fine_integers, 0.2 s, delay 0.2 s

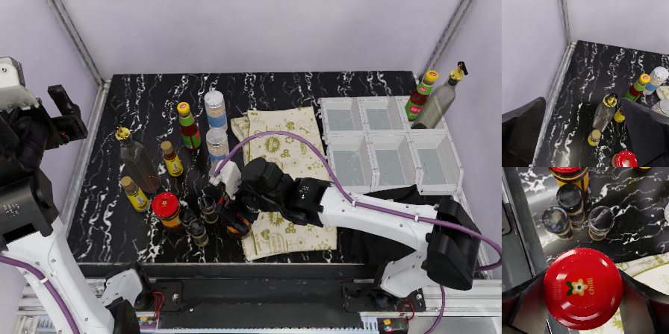R 170 76 170, 24 76 -60, 95 -32 -2, 67. L 230 380 462, 96 21 -20, 22 -98 1, 86. Camera -177 6 953, 51 2 -86, 0 -100 -2
16996,7556,17026,-19667,-13985,-9619,6660,22973,37988,46237,-23222,-2585,-18953,8640

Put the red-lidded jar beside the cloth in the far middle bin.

17654,7209,21366,-18993,-13864,-10245,2575,22983,37978,46256,-23229,-2579,-18953,8640
